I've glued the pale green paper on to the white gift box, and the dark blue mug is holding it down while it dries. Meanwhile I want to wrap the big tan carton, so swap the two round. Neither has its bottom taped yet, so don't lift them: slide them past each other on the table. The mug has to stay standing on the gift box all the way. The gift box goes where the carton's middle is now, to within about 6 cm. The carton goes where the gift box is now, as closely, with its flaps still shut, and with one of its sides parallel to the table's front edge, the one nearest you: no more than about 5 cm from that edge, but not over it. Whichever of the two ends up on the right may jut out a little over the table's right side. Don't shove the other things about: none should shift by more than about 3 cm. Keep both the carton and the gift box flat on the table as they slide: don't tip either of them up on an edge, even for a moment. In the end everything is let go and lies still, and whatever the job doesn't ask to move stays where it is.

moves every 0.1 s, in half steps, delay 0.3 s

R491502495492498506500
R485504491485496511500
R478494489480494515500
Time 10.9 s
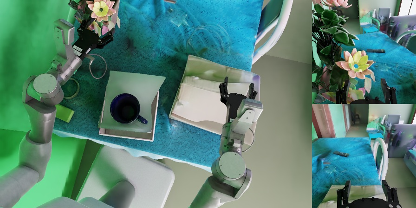C579 R560682304524527593597501475070e519708181 L456679350549524583586500449071e393709235

R474496485473494520500
R472490484475494519500
R472506475464492519500e679414479
R464520465453490523500e672398488
R460530454446490526500e655392499
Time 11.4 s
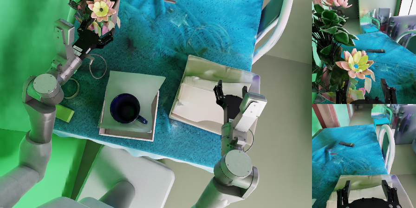C579 R554683302515543589597512478070e528704184 L456679350549524583586500449071e393709235

R455538443439488529500e637390507
R452542435435488531500e630380507
R446548425434486534500e621378500
R443554418435486535500e609380492
R442558416449488534500e582410469
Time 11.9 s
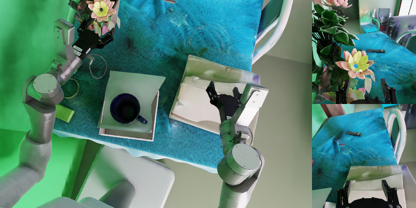C579 R547683301503557582596522481070e548694183 L456679350549524583586500449071e393709235

R446556421465490531500e554444448
R462546444487494521500
R457542457496494517500
R453544459497496514500e508494445
R453544459497496514500e510488444
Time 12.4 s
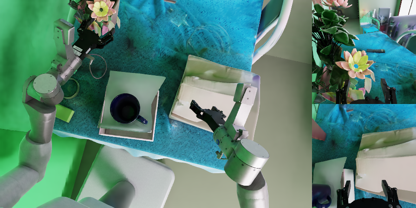C579 R531694285475576560589542483070e563678177 L456679350549524583586500449071e393709235

R473532470497496508500
R471532471497498510500
R460534467499498513500
R450544458498494516500e496500452
R470530473499496509500e502492469
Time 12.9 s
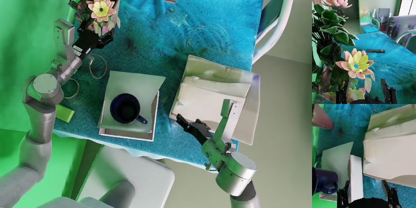C579 R522702278466574558585551485070e564678167 L456679350549524583586500449071e393709235

R471532471497498508500
R458536465498496512500
R450544458497494514500
R469530472497498510500
R469528472497498510500
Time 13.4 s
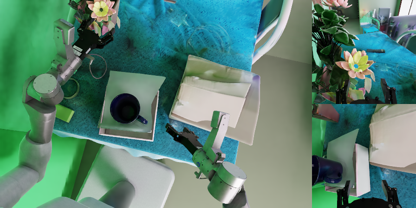C579 R511711270455569557578561488070e562679157 L456679350549524583586500449071e393709235

R459532467499496513500
R450542458498494516500
R469530472497496510500
R467528472498498512500
R453532470499496518500
